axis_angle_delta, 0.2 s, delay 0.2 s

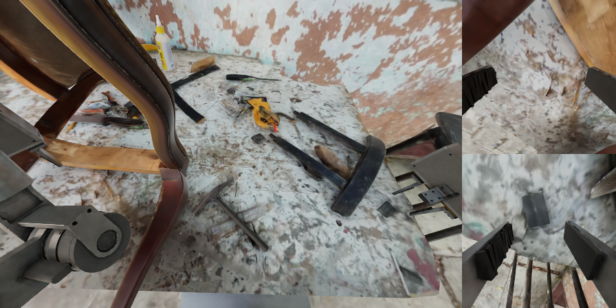R 349 -413 61, 0 0 -100, 97 25 0, 53. L 427 545 99, 4 2 -100, 66 -75 1, 96. Camera 243 122 482, 53 -10 -84, -5 -100 8

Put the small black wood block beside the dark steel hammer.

right position: -0.5 1.0 -1.5; rotation: 0.01 0.00 1.00 8.5; gripper: 5.2
left gripper: 9.5
